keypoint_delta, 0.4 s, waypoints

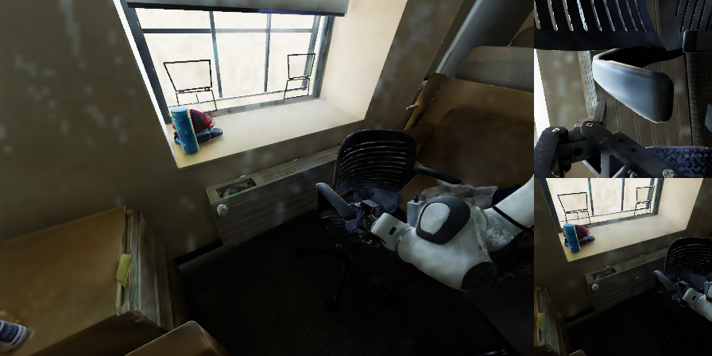R 328 537 417, -19 53 83, 12 85 -51, 89. Camera 783, 1 65 76, 100 -1 0

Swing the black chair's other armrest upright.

R488525552498502499499502498
